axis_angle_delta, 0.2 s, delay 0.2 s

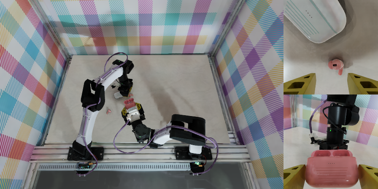R 218 45 167, 94 34 2, 33 -93 16, 60. L 383 77 41, -14 -13 -98, 94 -31 -10, 37. Camera -150 -24 942, 50 1 -87, 0 -100 -1

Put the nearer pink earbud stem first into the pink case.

right position: 0.1 0.0 -0.3; rotation: -0.98 0.11 0.15 0.6; gripper: 1.9
left position: 0.2 -0.7 -1.9; rotation: -0.32 -0.75 -0.57 2.2; gripper: 3.8
